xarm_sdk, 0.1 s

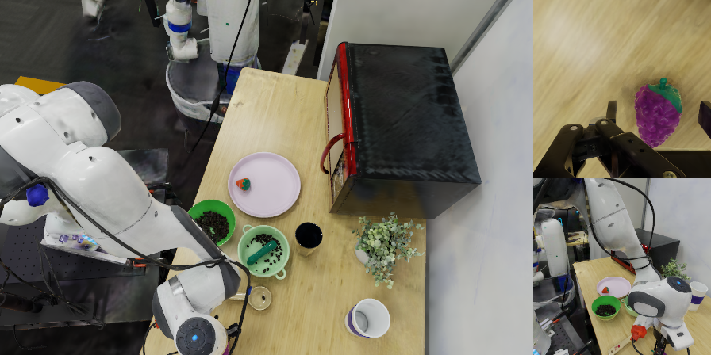R 364 -364 46, -3 2 -100, 94 35 -2, 76. Camera 491 -404 1056, 4 46 -89, 100 -7 1
arm.set_servo_cartesian([364.4, -364.0, 45.5, -179.0, -1.7, 110.5])
arm.set_gripper_position(735)

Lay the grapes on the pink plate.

arm.set_servo_cartesian([367.9, -368.5, 34.8, -179.9, 0.1, 110.5])
arm.set_gripper_position(737)
